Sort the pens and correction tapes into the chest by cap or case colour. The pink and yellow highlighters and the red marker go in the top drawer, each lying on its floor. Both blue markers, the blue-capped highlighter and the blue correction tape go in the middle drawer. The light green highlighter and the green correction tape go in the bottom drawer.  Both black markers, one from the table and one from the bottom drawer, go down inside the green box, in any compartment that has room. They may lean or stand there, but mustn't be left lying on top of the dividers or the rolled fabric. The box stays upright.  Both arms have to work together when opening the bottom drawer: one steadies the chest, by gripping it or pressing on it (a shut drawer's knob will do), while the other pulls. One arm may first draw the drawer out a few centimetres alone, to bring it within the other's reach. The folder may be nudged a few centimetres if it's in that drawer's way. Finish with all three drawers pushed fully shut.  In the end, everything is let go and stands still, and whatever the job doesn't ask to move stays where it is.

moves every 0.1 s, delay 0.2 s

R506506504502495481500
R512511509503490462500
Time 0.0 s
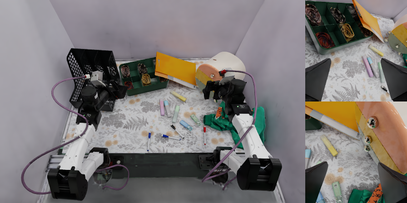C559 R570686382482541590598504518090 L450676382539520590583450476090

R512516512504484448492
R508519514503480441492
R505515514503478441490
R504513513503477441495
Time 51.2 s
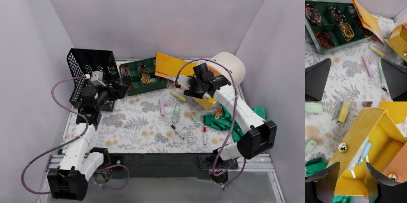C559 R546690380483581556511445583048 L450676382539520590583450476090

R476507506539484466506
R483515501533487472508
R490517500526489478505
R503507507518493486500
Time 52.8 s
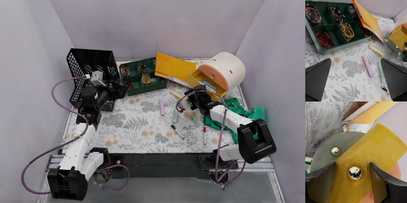C559 R562710393494563578456429554060 L450676382539520590583450476090

R519483526505500498500
R516483523505501499500
R516484521505502498500
R512484518505502498500
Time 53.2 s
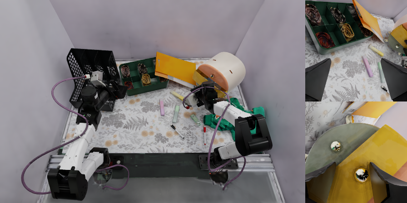C559 R569711398495564577456430556060 L450676382539520590583450476090

R508484515506502498500
R503484512506501499500
R501485512505501499500
R502485511505501499500
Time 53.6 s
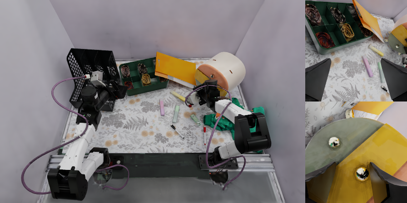C559 R572711399496564577456430556060 L450676382539520590583450476090

R502485511505501499500
R502486510505501499500
R502489508504501499500
R502494504502501499500
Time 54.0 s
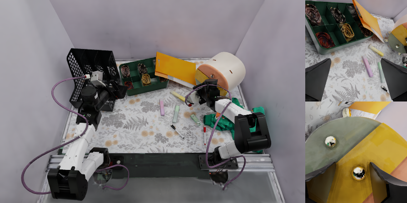C559 R572709401496562578456429554060 L450676382539520590583450476090

R502498502
R502500500
R502500500
hold
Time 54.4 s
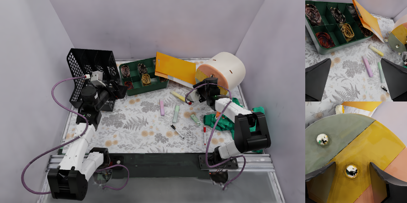C559 R572707402496560580456428553060 L450676382539520590583450476090

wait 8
R492503486499504499500
R483505473498508498500
R473507460494506497500
R466512449490502498500
R476502454486499497500
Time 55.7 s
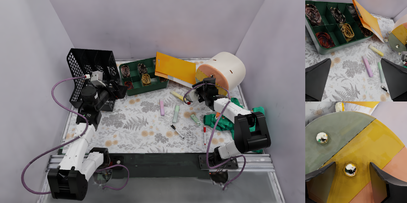C559 R568705400502559581454429553060 L450676382539520590583450476090

R486491462482498496500
R497477481486498497500
R499462496492497501500
R507467504497498503500
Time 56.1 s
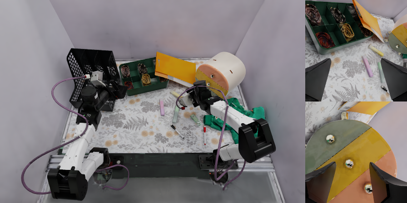C559 R561699393504565576450436558060 L450676382539520590583450476090

R514477508498499503500
R511493503497498503500
R500503498496496503500
R490512494495494503500
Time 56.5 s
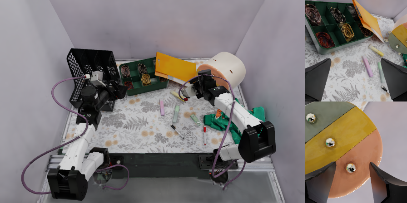C559 R567686398507562578453433557060 L450676382539520590583450476090

R487513493494493503500
R488513493495494503500
R488512493495494503500
R489511494495495503500
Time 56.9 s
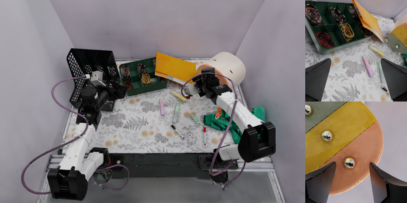C559 R568686398507562578453433558060 L450676382539520590583450476090

R492509494496496502500
R494507495497498501500
R498505497
R500503498
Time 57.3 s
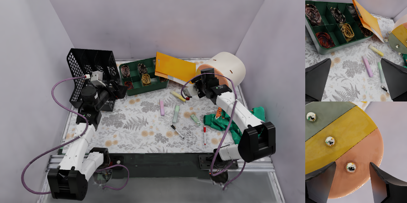C559 R566688397502565576452434558060 L450676382539520590583450476090

R502502499
R502501499
hold
hold
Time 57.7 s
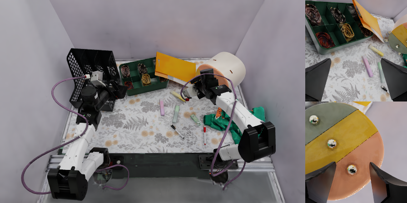C559 R565688396501566575452435558060 L450676382539520590583450476090

hold
hold
R507498507501498500484
R513497514501496501484
R519497517501497500488
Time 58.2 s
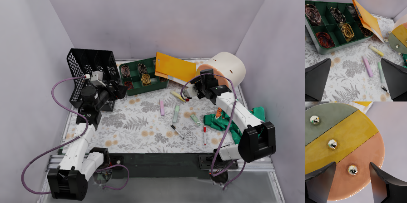C559 R565689396502566575452435559057 L450676382539520590583450476090

R522496519
R513495518502498500500
R508493516503499500500
R503490514504499500500
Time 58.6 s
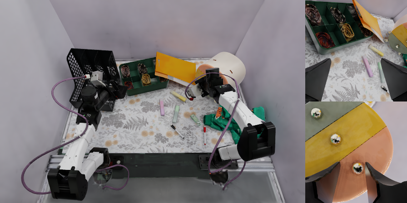C559 R572691398502568573452436560045 L450676382539520590583450476090

R502489513504499500500
R502489513504499500500
R502489512504500500500
R502489512504500500500
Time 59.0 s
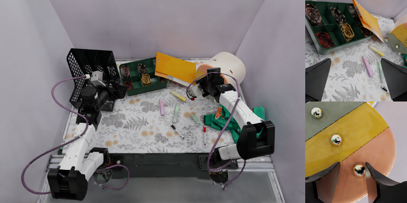C559 R572691398501568573451436560045 L450676382539520590583450476090

R502488512504500500500
R501490511504500500500
R500492507503500500500
R499496503
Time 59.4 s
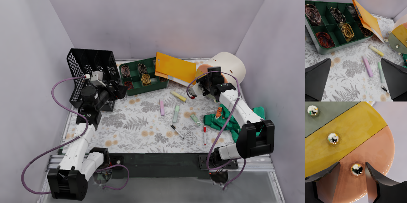C559 R573689401501567575452435559045 L450676382539520590583450476090

hold
hold
hold
hold
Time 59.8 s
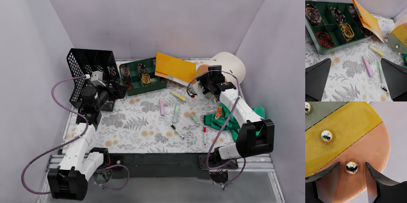C559 R573688402501565576452434558045 L450676382539520590583450476090

R499501500500500500469
R500501500500500500468
R500501500500500500477
R500500500500500500489
R499500500500500500489
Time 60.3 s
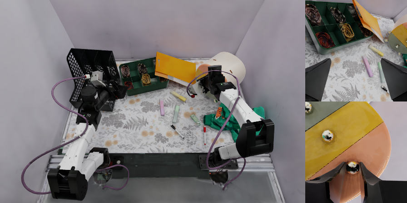C559 R573688401501566575452434558025 L450676382539520590583450476090

R500500500500500500489
R494501489500503500490
R488502479499506500490
R477502469499506500490
R470503460499506500490
R468503456499505500490
R469503456499505500490
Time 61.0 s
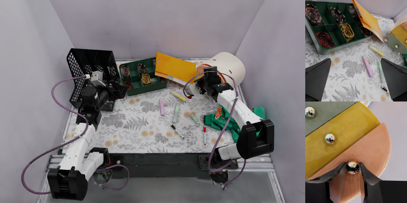C559 R566688397503566575453434559025 L450676382539520590583450476090

R470502458499504500490
R471502460499503500490
R474501467499501500490
R477500473500498501490
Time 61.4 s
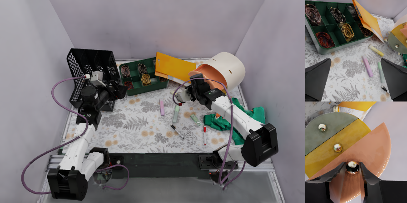C559 R553688387503566575452435559025 L450676382539520590583450476090

R488500482
R495500488
R499500492
R500500493
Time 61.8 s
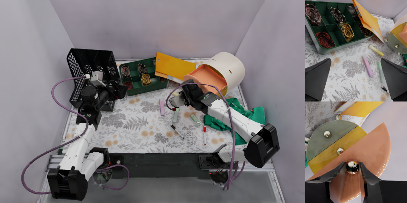C559 R547688382502566575452434558025 L450676382539520590583450476090

R500500493
R500500493
R501500496
R502500498
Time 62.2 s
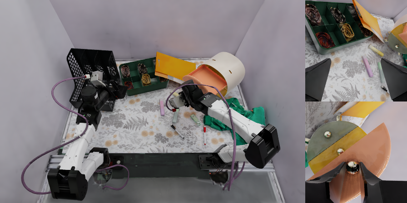C559 R547688381500566575451434558025 L450676382539520590583450476090

R502500500
R502500500
R502500500
R502500500
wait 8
R501500501500501500522
R501500501500501500522
